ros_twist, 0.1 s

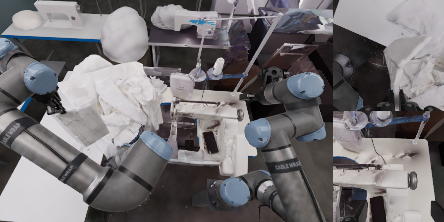R 374 -359 551, 48 0 -88, 3 -100 1, 88. L 237 479 573, 0 0 -100, 92 40 0, 9. Camera -93 11 1160, 52 3 -85, 7 -100 1

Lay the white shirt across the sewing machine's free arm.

right_twist: {linear: {x: 0.000, y: 0.000, z: 0.000}, angular: {x: 0.00, y: 0.00, z: 0.00}}
right_gripper: {position: 0.088}
left_twist: {linear: {x: 0.128, y: -0.228, z: -0.168}, angular: {x: 0.00, y: 0.01, z: -1.06}}
left_gripper: {position: 0.000}
